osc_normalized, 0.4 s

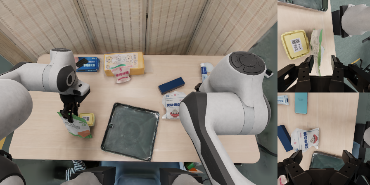R 329 -247 313, 0 -3 -100, -100 -3 0, 85. L 322 306 175, -57 9 -82, -81 15 57, 38. Camera 144 -23 913, 39 2 -92, 2 -100 -1

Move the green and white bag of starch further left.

[0.000, 0.000, 0.000, 0.000, 0.000, 0.000, -1.00, -0.001, 0.001, 0.003, 0.010, 0.013, -0.001, 0.64]
